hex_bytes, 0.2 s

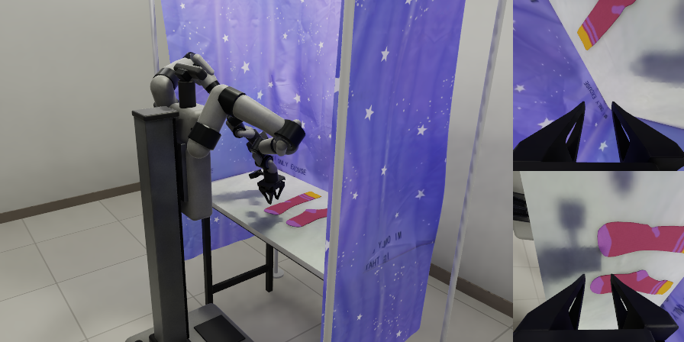R 68 739 1687, 10 99 13, 69 -16 70, 41. L 50 626 1945, 55 77 32, -81 59 -3, 41. Camera 823, 0 34 94, 100 0 0

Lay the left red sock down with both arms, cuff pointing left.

8428138387C480C7E989082179793F7FE85A950898
